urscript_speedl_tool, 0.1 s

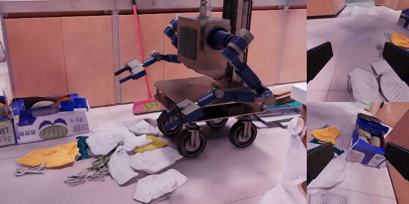R -232 601 2129, -87 38 -30, -43 -31 85, 86. L 45 607 1370, -87 37 -33, -34 5 94, 86. Camera 960, 0 34 94, 100 0 0

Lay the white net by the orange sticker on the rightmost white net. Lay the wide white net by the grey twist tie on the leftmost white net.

speedl(in_tool([-0.045, -0.016, 0.028, 0.03, -0.18, -0.26]), a=5) # right
rq_move(0) # right
speedl(in_tool([-0.053, 0.043, 0.009, -0.04, -0.18, 0.35]), a=5) # left
rq_move(0) # left
